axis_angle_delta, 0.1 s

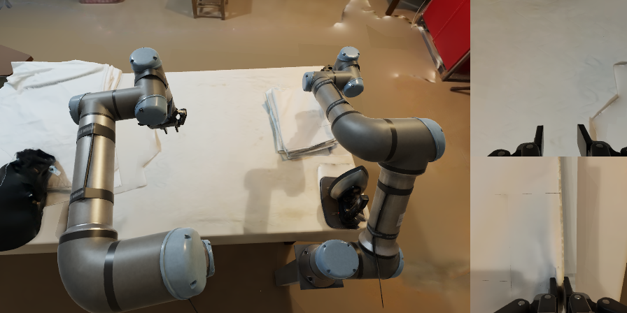R 716 -453 92, 0 0 -100, 12 -99 0, 9. L 448 231 322, -1 -1 -100, -12 99 -1, 36. Camera -87 34 1096, 47 -3 -88, -5 -100 1

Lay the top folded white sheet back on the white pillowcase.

right position: 0.1 -0.6 -1.0; rotation: -0.79 0.34 -0.51 0.1; gripper: 0.0
left rotation: 0.17 0.98 0.01 0.1; gripper: 3.6
